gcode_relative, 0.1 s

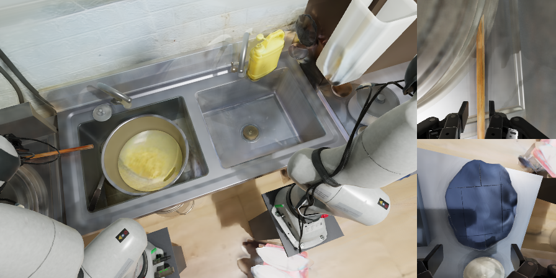R 69 -771 315, 9 9 -99, -20 98 8, 89. L 505 631 307, 23 -3 -97, 96 -12 24, 31. Camera -31 50 1196, 38 -13 -92, -32 -95 0

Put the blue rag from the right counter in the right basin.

T1 G91 G1 X-3.0 Y-0.5 Z-0.2 A-0.4 B0.5 C0.1 S89.4
T2 G91 G1 X0.0 Y0.0 Z0.0 A0.0 B0.0 C0.0 S32.2
